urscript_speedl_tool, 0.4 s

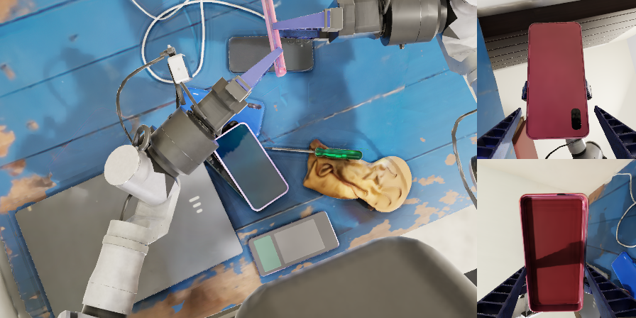R 60 749 327, -100 3 -2, 3 96 27, 81. L 55 758 287, 69 -20 69, -2 -97 -26, 102. Camera 997, 0 99 16, 100 0 0

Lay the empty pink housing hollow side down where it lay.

speedl(in_tool([0.000, -0.001, 0.000, 0.00, 0.00, 0.00]), a=5) # right
rq_move(156) # right
speedl(in_tool([-0.001, -0.001, 0.000, 0.00, 0.01, 0.01]), a=5) # left
rq_move(140) # left
